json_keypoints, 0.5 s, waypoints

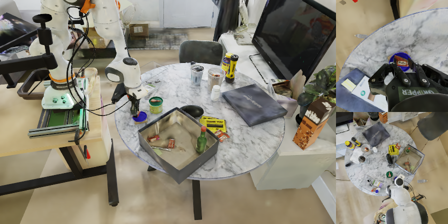R 343 -146 45, -2 0 -100, 33 94 -1, 44. Camera 307 -1080 907, 17 71 -68, 97 -24 -1
{"arm": {"points": [345.5, -146.1, 164.9, 332.1, -176.6, 45.2, 353.3, -115.7, 44.7]}}

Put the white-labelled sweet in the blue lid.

{"arm": {"points": [357.9, -154.1, 151.7, 353.3, -165.4, 31.7, 361.1, -142.5, 31.7]}}
